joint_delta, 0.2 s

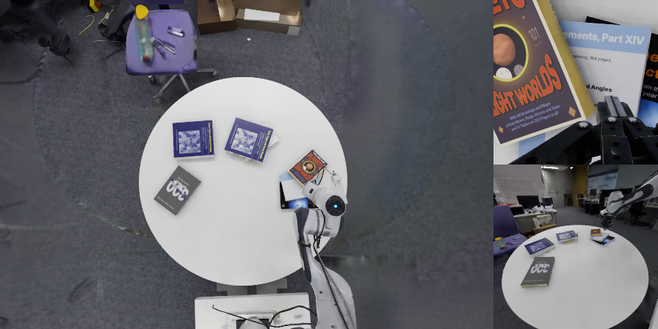R joints -46 55 30 -74 -34 131 -112, 709 -341 110, 15 -10 -98, -96 -23 -12, 0. Camera 745 2 1168, 10 -1 -99, -4 -100 0

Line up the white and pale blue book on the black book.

R504559494588498522466500
